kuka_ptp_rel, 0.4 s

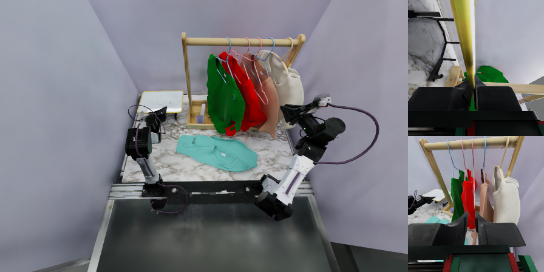R joints -39 49 64 -2 -62 13, 269 -322 435, 91 40 10, 40 -92 -2, 20. L joints 6 111 44 65 7 -91, 507 299 147, 100 -3 -5, 5 1 100, 4. Camera -165 44 952, 49 -1 -87, -2 -100 0

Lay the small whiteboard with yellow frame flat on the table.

R: GRIP(20.4)
L: PTP_REL {A1 5.05, A2 -22.16, A3 -17.27, A4 -12.35, A5 5.46, A6 1.45}
L: GRIP(0.4)
